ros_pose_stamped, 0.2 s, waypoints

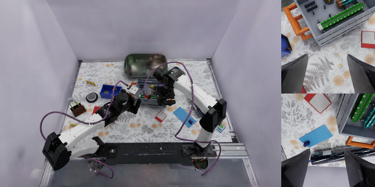R 255 -114 193, 3 10 -99, 99 14 5, 68. L 252 90 172, 72 -49 -50, -57 -82 -1, 77. Camera -196 38 975, 54 1 -84, 0 -100 -1
right_pose: {position: {x: 0.2555, y: -0.1144, z: 0.1933}, orientation: {x: -0.655, y: -0.754, z: -0.050, w: 0.023}}
right_gripper: {position: 0.0685}
left_pose: {position: {x: 0.2523, y: 0.0903, z: 0.1716}, orientation: {x: 0.825, y: -0.259, z: 0.481, w: 0.144}}
left_gripper: {position: 0.0774}

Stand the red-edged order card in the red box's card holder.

right_pose: {position: {x: 0.2785, y: -0.1155, z: 0.1923}, orientation: {x: -0.721, y: -0.689, z: -0.072, w: 0.001}}
right_gripper: {position: 0.0640}
left_pose: {position: {x: 0.2438, y: 0.0573, z: 0.1660}, orientation: {x: 0.825, y: -0.253, z: 0.485, w: 0.139}}
left_gripper: {position: 0.0775}
